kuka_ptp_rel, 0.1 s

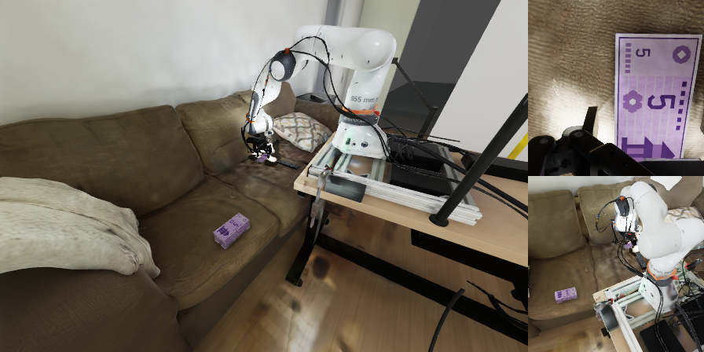R joints -3 82 -14 -80 28 152 58, 559 -188 152, -12 -1 -99, 99 1 -12, 87. Camera -76 812 779, 44 -70 -56, -85 -53 0

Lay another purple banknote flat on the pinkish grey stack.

GRIP(88.0)
